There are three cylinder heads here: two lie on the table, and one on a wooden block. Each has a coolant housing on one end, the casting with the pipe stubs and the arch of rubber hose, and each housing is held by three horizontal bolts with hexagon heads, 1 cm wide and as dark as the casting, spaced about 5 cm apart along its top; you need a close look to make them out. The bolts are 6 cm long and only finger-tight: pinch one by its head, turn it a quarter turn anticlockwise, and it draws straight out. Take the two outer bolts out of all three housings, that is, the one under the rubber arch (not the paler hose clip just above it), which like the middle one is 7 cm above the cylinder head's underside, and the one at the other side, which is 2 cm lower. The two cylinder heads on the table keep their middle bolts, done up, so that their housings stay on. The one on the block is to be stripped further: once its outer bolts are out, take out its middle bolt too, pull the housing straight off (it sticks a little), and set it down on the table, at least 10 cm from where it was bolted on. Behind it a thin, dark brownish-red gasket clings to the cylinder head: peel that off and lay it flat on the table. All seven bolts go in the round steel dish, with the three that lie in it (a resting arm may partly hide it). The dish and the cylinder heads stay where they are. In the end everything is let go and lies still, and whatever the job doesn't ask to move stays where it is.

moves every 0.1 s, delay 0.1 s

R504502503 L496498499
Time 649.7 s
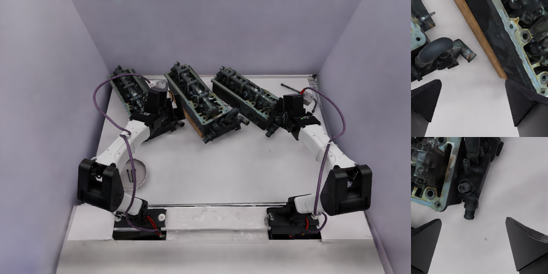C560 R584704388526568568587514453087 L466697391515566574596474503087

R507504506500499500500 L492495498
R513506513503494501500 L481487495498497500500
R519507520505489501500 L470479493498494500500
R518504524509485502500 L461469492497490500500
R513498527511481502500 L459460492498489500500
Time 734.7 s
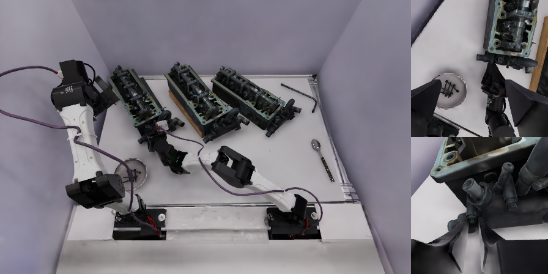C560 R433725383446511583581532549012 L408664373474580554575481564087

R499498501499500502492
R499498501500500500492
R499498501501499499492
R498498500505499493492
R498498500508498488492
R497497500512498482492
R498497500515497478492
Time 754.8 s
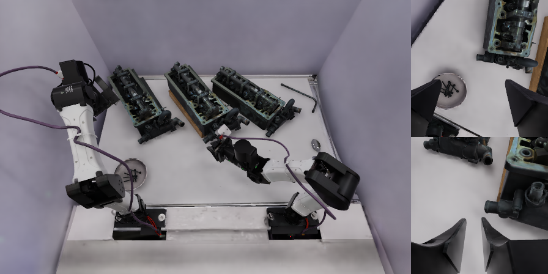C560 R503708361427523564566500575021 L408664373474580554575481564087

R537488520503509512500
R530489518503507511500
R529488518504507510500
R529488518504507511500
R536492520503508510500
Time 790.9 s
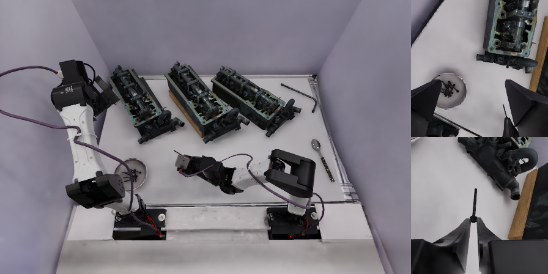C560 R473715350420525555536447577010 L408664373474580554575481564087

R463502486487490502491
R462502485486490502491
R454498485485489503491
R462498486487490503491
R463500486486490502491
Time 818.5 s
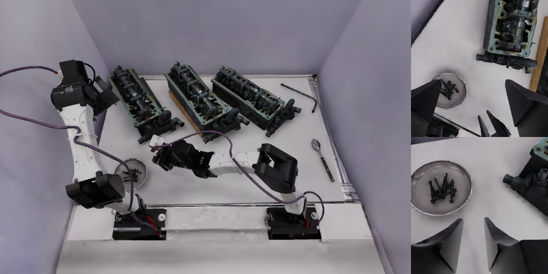C560 R447707346411531532531491595031 L408664373474580554575481564087

R549484508496508512510
R540486507497507510500
R540484508497508511513
R540484506497508511513
R549488506496509511509
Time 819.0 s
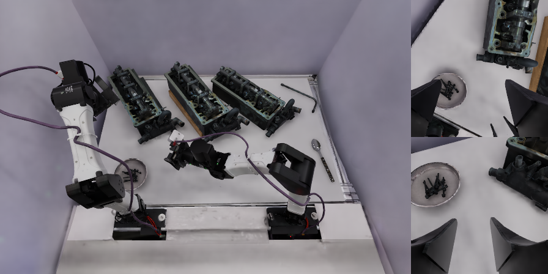C560 R461704348411524538539499592050 L408664373474580554575481564087

R541488505497507510500
R541487508497508511513
R542489508497508511513
R550493506496509511510
R541492506497508509500
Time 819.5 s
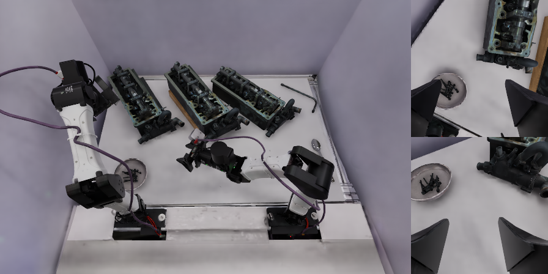C560 R477703350412517545547507588068 L408664373474580554575481564087

R540490508498508510509
R541491510498508511509
R549497512497509511507
R541497510497508509500
R537494511498507509500
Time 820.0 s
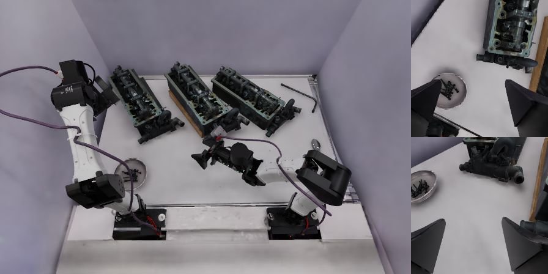C560 R493702355417510555556516581077 L408664373474580554575481564087

R536492512498507509500
R544496515498508509500
R537498512498506507500
R535498513498506507500
R533498514498505507500
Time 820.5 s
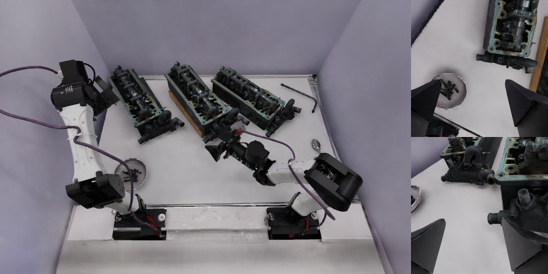C560 R507700363425503566564523573077 L408664373474580554575481564087

R538499518498506507500
R532500514498505506500
R530500514497505506500
R530502514497504505500
R535504519496506505500
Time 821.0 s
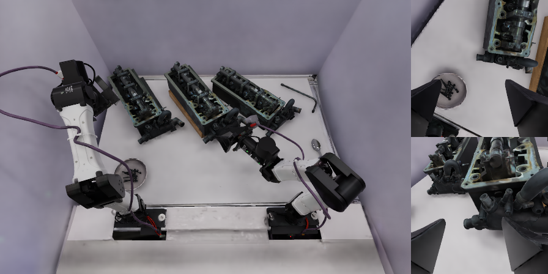C560 R518698372432498573569530566077 L408664373474580554575481564087

R530507515496505504500
R527512514495504503500
R526516514493504503500
R527519516492504502500
R525517518493505503500
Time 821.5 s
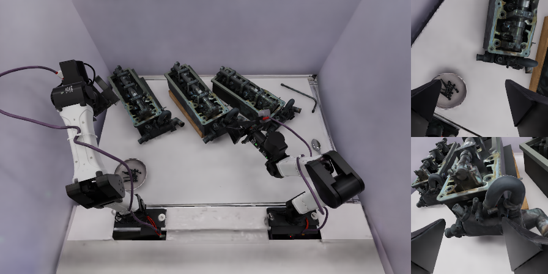C560 R530698381440497580574536557077 L408664373474580554575481564087

R517514516494503503500
R511510515496501503500
R506504511498500502500
R501499510
R496499508
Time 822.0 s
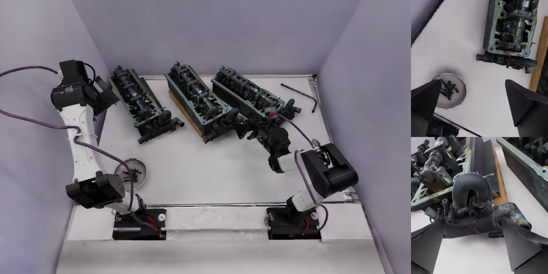C560 R537703387445501583576541550077 L408664373474580554575481564087

R495500509
R496502507
R496502506
R496502506
R496501505
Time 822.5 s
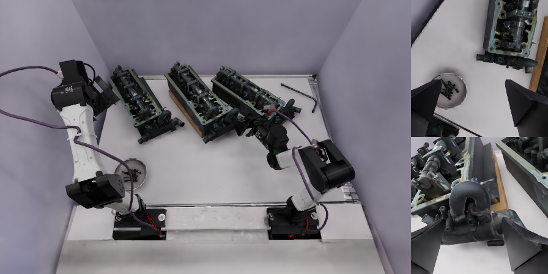C560 R536702391445500583576541550077 L408664373474580554575481564087

R496502504
R496502503
R496502502
R497503501
R497503500
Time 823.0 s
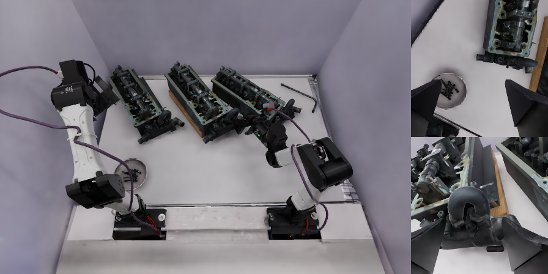C560 R535702393445500583576541550077 L408664373474580554575481564087

R498503499
R498502499
R498502499
R498502499
R498502499
R498502499
R498501499
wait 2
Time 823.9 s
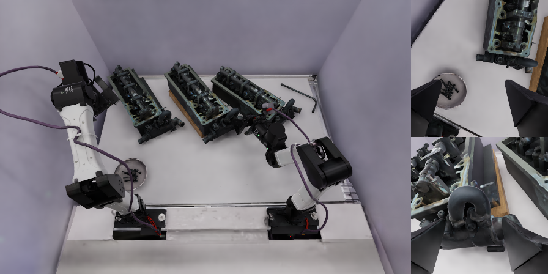C560 R534702393444500583576542551077 L408664373474580554575481564087

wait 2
R497505501
R495509503499499500500
R493509506
R494505508
R494496509
R494491510503500501500
R495491509
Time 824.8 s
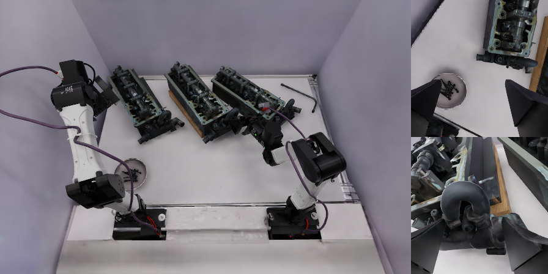C560 R532706395443503582575542551077 L408664373474580554575481564087

R495493508
R496497506
R496499506
R497501505
R498503504
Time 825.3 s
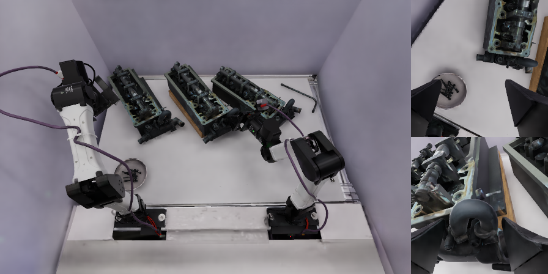C560 R529702397442499581574542553077 L408664373474580554575481564087

R499504503498502499495
R500504503498502499495
R500504504498502499494
R500503503
R500502502
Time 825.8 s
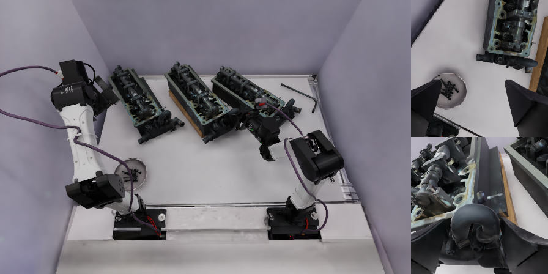C560 R528702398442499582574542553071 L408664373474580554575481564087

R500502501
R500502501
R501502501
R501502501
R501502500
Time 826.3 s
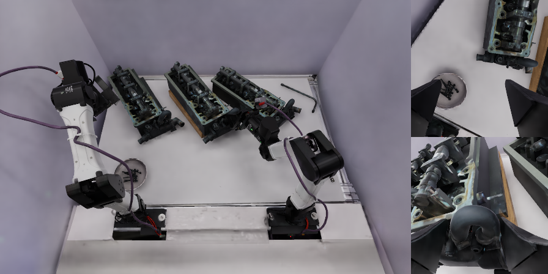C560 R528702399442500582574542552071 L408664373474580554575481564087

hold
hold
hold
hold
hold
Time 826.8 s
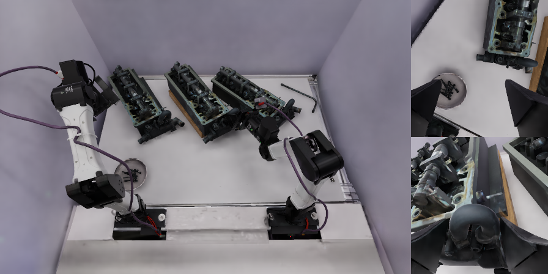C560 R528703398443501582575542552070 L408664373474580554575481564087

hold
hold
R501499500500501500460
R500500500500501500460
R499498499501499500460
R499498500501499500460
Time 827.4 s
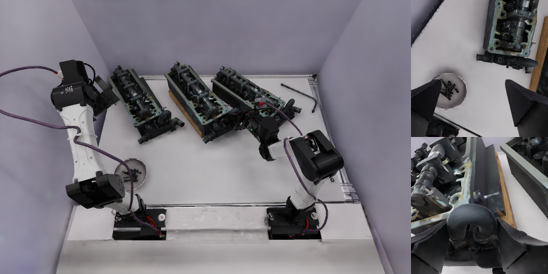C560 R528703399444501583576542550059 L408664373474580554575481564087

R500498498501499500460
R501498496501499500460
R503499493501499500460
R506499489
R510499484
R513499478
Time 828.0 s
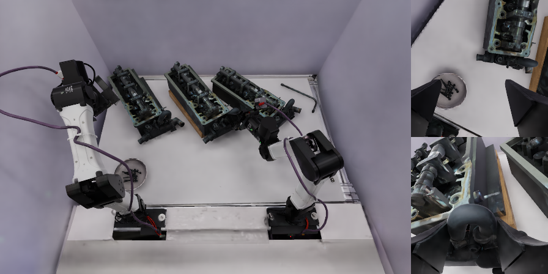C560 R528703399444501583575542550057 L408664373474580554575481564087

R517499472
R519498470
R512496472502496502490
R503491475504493504490
R490474481510491509490
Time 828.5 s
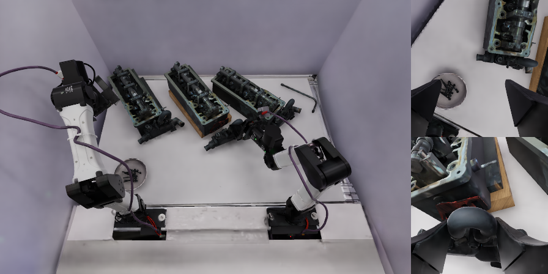C560 R532711388442511581576543548057 L408664373474580554575481564087

R480461484514488513490
R470456482515486514490
R461457477515483515490
R461463475513483513490
R461468473510483512490
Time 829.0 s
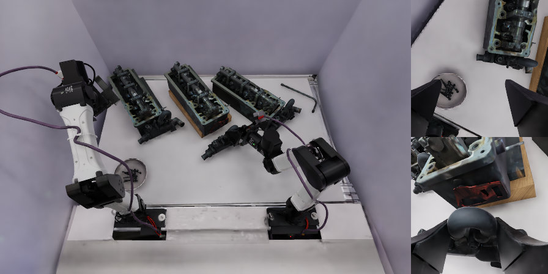C560 R525711380432508573568545558057 L408664373474580554575481564087

R463469473508485510490
R461468472508485510490
R469468479508488510490
R468469482507488509490
R466470485506489509490
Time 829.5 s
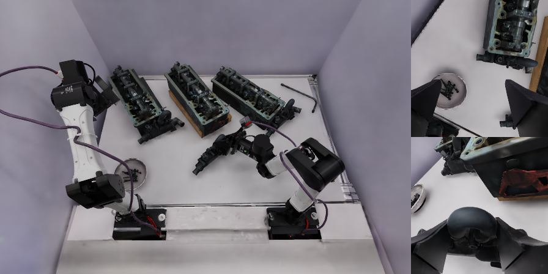C560 R512711369419508558554547570057 L408664373474580554575481564087

R459471484505488508490
R464471488505489508490
R462472491505489507490
R460472494505489507490
R453473494504487506490
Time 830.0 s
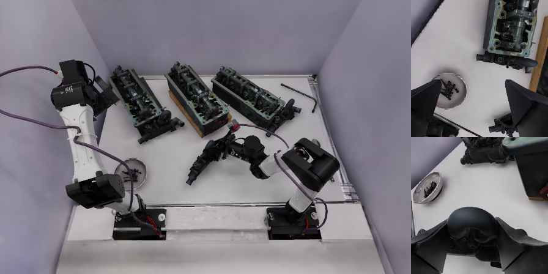C560 R500711361412510546545548576057 L408664373474580554575481564087

R461472495505489506490
R461473497505489505490
R460475501505488504490
R459475503505489504490
R454475503506488504490
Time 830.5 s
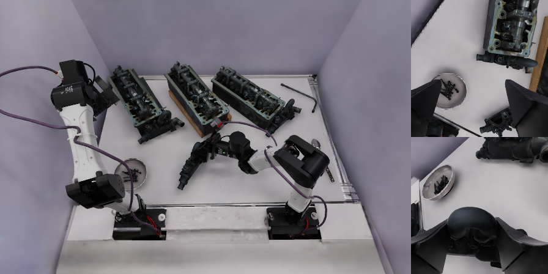C560 R486711359407514533536548580057 L408664373474580554575481564087

R454476501506487503490
R453477502506486503490
R454478503505487503490
R460478503505488503490
R463479502505488503490
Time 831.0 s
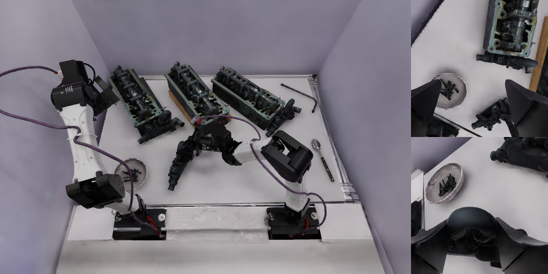C560 R470712359404519520527546585057 L408664373474580554575481564087

R467479501505489504490
R468478500504489504490
R472480500504491505490
R473482500504491505490
R479484500505493506490
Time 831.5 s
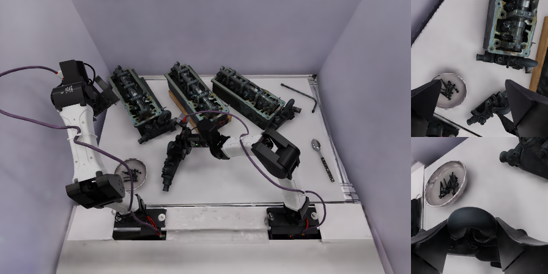C560 R460714359403523511521545587057 L408664373474580554575481564087

R482486501505493507490
R487483501505495507490
R490486501504496507490
R492490501503497507490
R492490501503497507490
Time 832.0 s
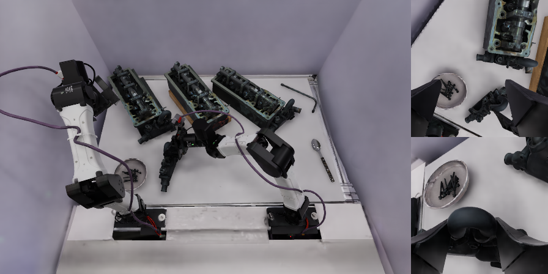C560 R456715359403523507517544588057 L408664373474580554575481564087

R493493501503497506490
R494496501503498505490
R494498502502498505490
R495500502502499505490
R495501502502499504490
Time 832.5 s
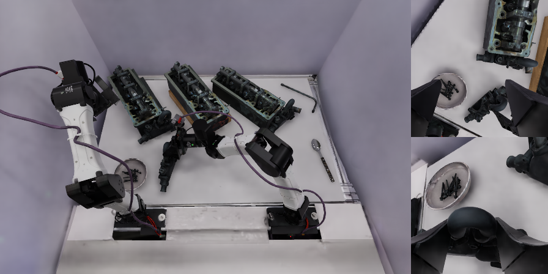C560 R455715359402521506515543589057 L408664373474580554575481564087

R496502502501499503490
R497502502
R497502502
R498502502
R498502502
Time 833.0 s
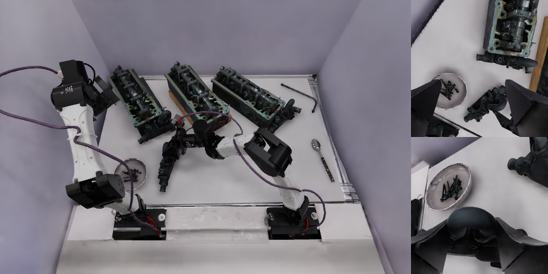C560 R455715359402519505513543589057 L408664373474580554575481564087

R498502502
R499502502
R500502502
R501502502
R501502502
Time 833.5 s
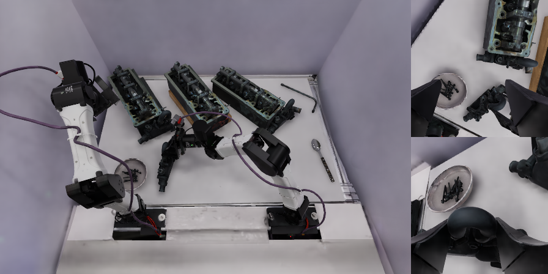C560 R454715359402517505511543589057 L408664373474580554575481564087

R501502501
R501502502
R501502501
R501502501
R501502501
R501501501501501499514
R500501500500501499514
R500500500500500499513
hold
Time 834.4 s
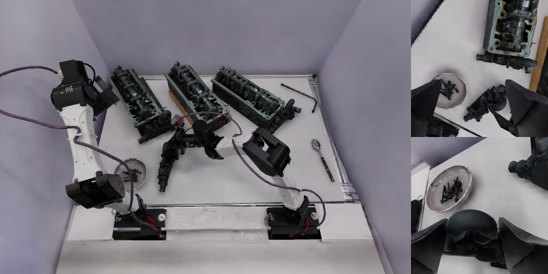C560 R454715359402517505512542590069 L408664373474580554575481564087

R502494500
R503489502
R508476507
R512463512501499501500
R519453512506496503500
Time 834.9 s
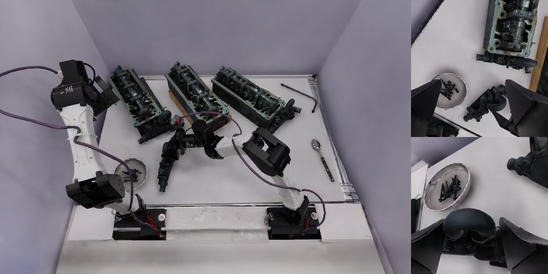C560 R454716359402519505513543589070 L408664373474580554575481564087

R525444513512493506500
R527443511520491509500
R527449506525490510500
R524460496527491507500
R522469490529493504500
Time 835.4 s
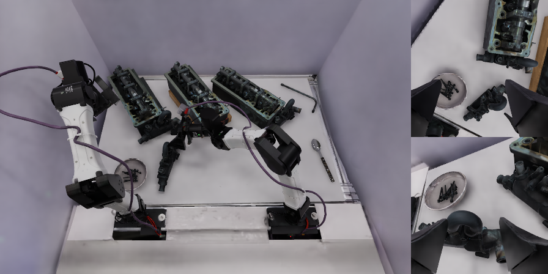C560 R462705367401514503507529595070 L408664373474580554575481564087

R520471488530498502500
R519468491531502501500
R520469494530507499500
R519471495529510497500
R522478497528512495500
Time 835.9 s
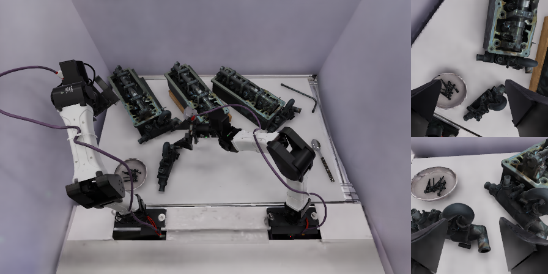C560 R468698366401512508507496600070 L408664373474580554575481564087

R526484499526513494500
R531490504526514493500
R534493506526514493500
R536494507527513494500
R537493507527513494500
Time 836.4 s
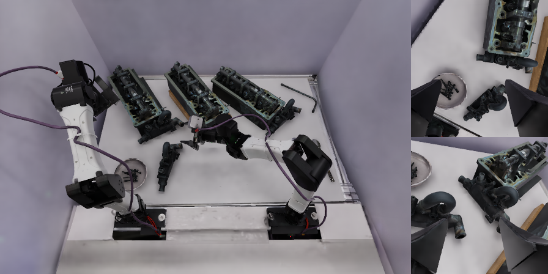C560 R477695367405515526519465592070 L408664373474580554575481564087

R536492508528512495500
R536490510529513496500
R537492511530513496500
R538495511530513495500
R539498512529514494500
